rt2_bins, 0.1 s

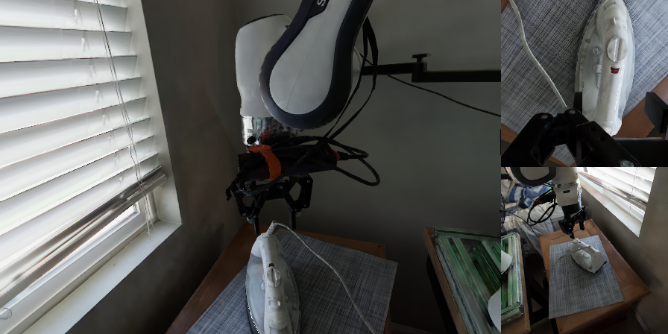R 386 -67 207, -2 -1 -100, 90 44 -2, 63. Camera 270 359 509, 32 -87 -37, -95 -32 -6

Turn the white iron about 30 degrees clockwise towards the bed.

0 128 128 127 128 128 127 71
